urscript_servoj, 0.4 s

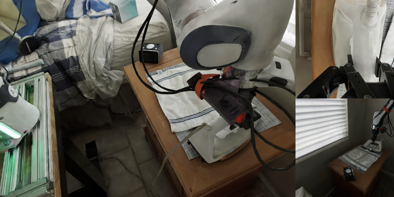R joints -30 43 3 -106 -6 149 -26, 565 -282 101, 0 0 -100, -8 100 0, 35. Camera 293 -495 557, 18 66 -73, 91 -40 -14
servoj([-0.5225, 0.7452, 0.0596, -1.8546, -0.0991, 2.6014, -0.4492])
rq_move(152)

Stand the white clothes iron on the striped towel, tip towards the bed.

servoj([-0.5308, 0.6400, 0.0892, -1.9022, -0.1100, 2.5426, -0.5280])
rq_move(255)
